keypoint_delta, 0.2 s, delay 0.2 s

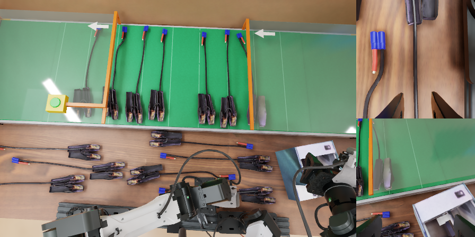R 374 577 39, 18 64 74, 97 0 -24, 66. L 136 793 -55, 49 87 -1, 0 0 -100, 26. Camera 858, 2 97 25, 100 -2 0

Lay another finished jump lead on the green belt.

R500500500500500500500500500 L502505501502501510500500501
